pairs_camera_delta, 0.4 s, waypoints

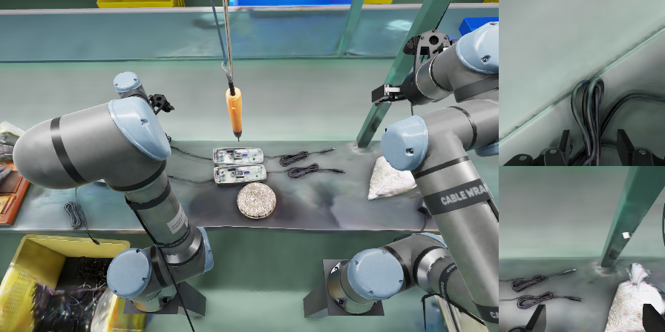R 363 -160 741, 2 5 100, 100 0 -2, 88. L -356 -95 1141, 2 50 87, 81 49 -30, 48. Camera 983, -2 -50 -86

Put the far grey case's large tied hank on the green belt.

L: position x=+2 y=+17 z=+26 rotation rx=-0.2 ry=+0.0 rz=-0.2 grip=-4
